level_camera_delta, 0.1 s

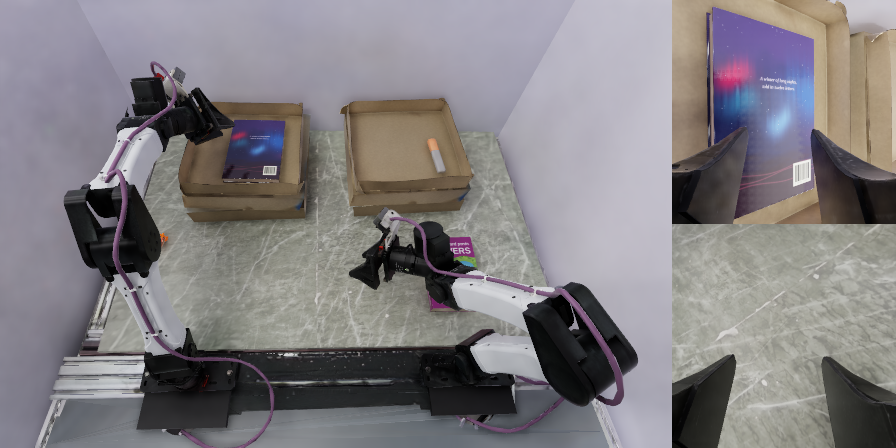R 75 767 355, -85 37 37, 48 28 83, 66. L -273 645 671, 44 48 76, 76 -65 -2, 48. Camera 858, 2 86 52, 100 -2 0

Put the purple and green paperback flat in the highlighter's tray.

R523501494494506499499 L489482507510501504501
